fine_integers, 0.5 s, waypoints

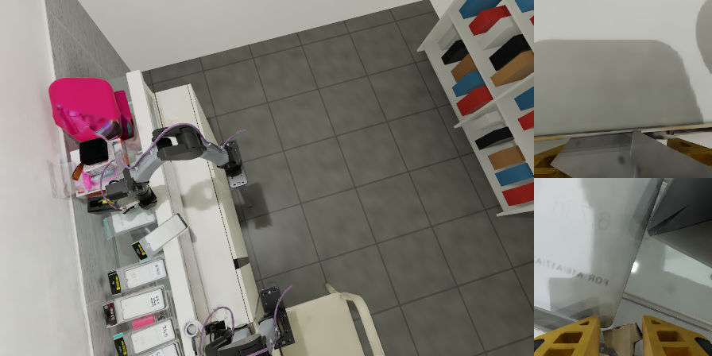R 374 -252 217, 21 15 -97, 34 -94 -7, 23. L 278 311 158, 70 -7 -71, -7 -100 3, 44. Camera -32 80 1418, -7 -23 -97, -96 29 0
37400,-25175,21678,-29685,-5154,-3511,2299,27807,31119,15815,28547,-833,11754,4423

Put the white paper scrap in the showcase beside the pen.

37009,-25322,21563,-29776,-5205,-3323,1002,27967,31673,16217,28900,-520,11878,4050
